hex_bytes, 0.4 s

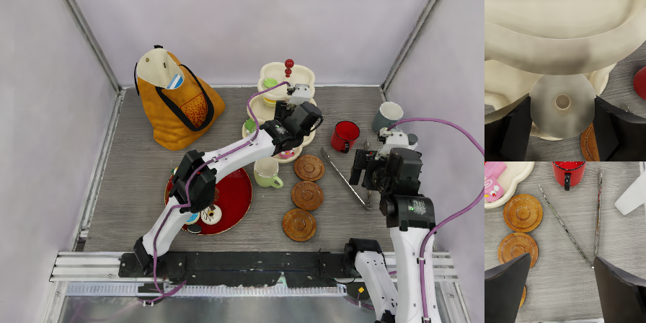R 335 727 387, 8 57 82, 100 0 -9, 71. L 149 777 605, 14 44 89, 99 -1 -15, 61. Camera 961, -2 87 50, 100 2 0

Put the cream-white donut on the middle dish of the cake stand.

8008008008008008002A27B47F882B80F7FF808762
